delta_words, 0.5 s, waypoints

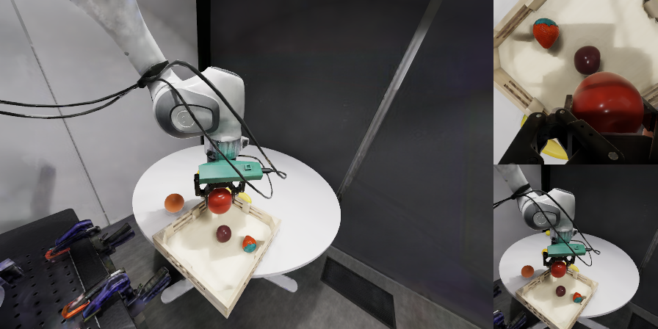R -45 337 369, -1 100 2, -97 0 -26, 70. Camera 476, 5 47 88, 99 -11 0

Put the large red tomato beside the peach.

R left 98 down 3 away 184 tipnear 1 close 40
